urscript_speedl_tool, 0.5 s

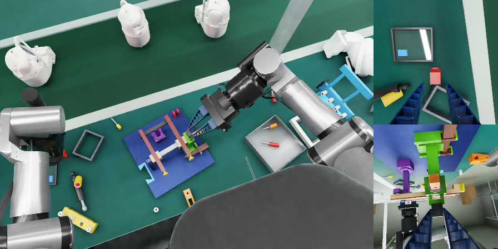R 16 714 231, -73 51 -46, 52 -3 -86, 19. L -412 814 194, -25 97 -4, -15 0 99, 38. Camera 878, 0 94 33, 100 0 0

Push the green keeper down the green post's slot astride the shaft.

speedl(in_tool([0.013, 0.000, 0.008, 0.00, 0.00, 0.00]), a=5) # right
rq_move(255) # right
speedl(in_tool([0.000, 0.000, 0.000, 0.00, 0.00, 0.00]), a=5) # left
rq_move(162) # left
